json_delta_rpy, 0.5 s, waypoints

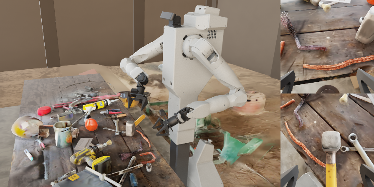R 431 135 166, 44 48 -76, 73 -68 -1, 88. L 364 326 80, 87 -15 -47, -17 -99 0, 89. Camera 978 1692 871, -33 -88 -34, -94 35 0

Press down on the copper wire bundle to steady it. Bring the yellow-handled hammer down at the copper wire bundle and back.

{"right": {"position": {"x": -0.7, "y": -2.0, "z": -3.2}, "rotation": {"roll": -0.4, "pitch": 0.3, "yaw": 0.0}, "grip": 1.00}, "left": {"position": {"x": 0.0, "y": 0.0, "z": -0.1}, "grip": 1.00}}
